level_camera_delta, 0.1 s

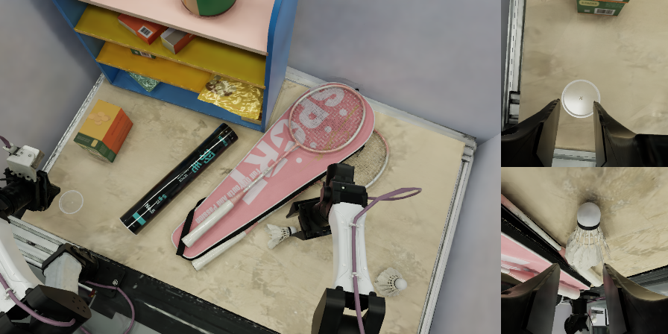R 116 965 144, -23 97 -4, 24 2 -97, 42. L -503 912 233, 21 71 67, 96 -1 -29, 32. Camera 1047, 0 95 30, 100 0 0

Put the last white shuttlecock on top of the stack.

R500510498496500501501 L500500500500500500501
